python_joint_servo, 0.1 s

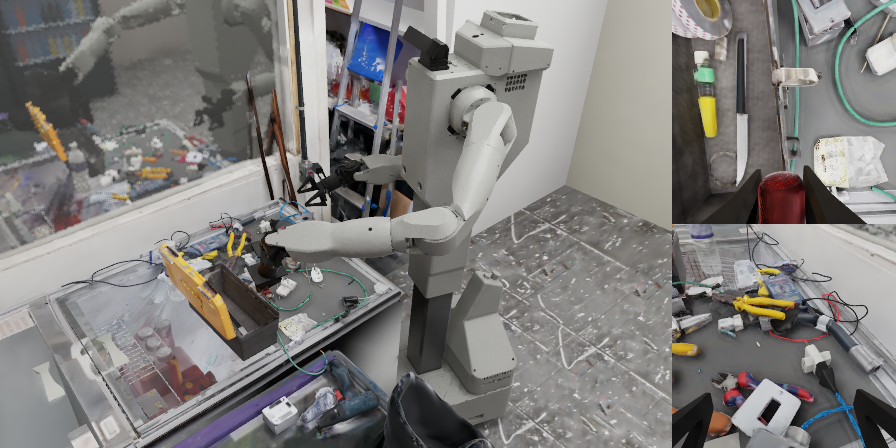R joints 30 -3 -2 126 -3 -26 1, 451 -239 148, 94 1 -34, 1 -100 0, 89. L joints 66 44 -77 -70 17 31 60, 725 224 163, 15 -34 -93, -97 -25 -6, 27. Camera 976 1559 1307, -28 -78 -56, -94 34 0
right.servo_j([0.529, -0.053, -0.038, 2.203, -0.058, -0.451, 0.012])
right.gripper.move(0.089)
left.servo_j([1.147, 0.766, -1.345, -1.222, 0.293, 0.537, 1.042])
left.gripper.move(0.027)

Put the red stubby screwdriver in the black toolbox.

right.servo_j([0.533, -0.054, -0.040, 2.200, -0.059, -0.445, 0.013])
left.servo_j([1.180, 0.667, -1.338, -1.018, 0.294, 0.489, 1.058])
left.gripper.move(0.019)
